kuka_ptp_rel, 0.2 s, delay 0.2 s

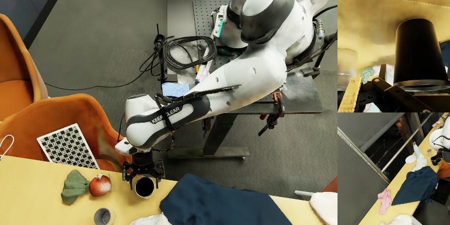R joints 7 82 -47 -96 141 120 -124, 604 -355 68, 72 5 -69, -7 100 0, 88. Camera 717 -258 899, -46 -2 -89, -3 100 -1

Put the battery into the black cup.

PTP_REL {A1 2.42, A2 -3.48, A3 -3.12, A4 -4.94, A5 -7.53, A6 -1.11, A7 2.52}
GRIP(88.6)
